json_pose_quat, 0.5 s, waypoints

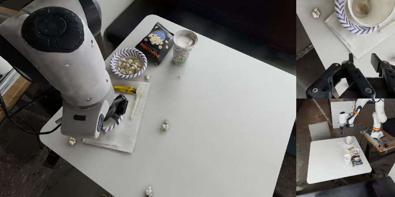R 549 -85 147, 2 0 -100, 48 88 1, 41. Camera 712 -207 653, -17 42 -89, 92 38 1
{"arm": {"position": [0.549, -0.085, 0.147], "rotation": [0.012, 0.249, 0.969, 0.003], "gripper": 0.041}}

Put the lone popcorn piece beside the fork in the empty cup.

{"arm": {"position": [0.689, -0.181, 0.083], "rotation": [-0.001, 0.384, 0.923, -0.003]}}
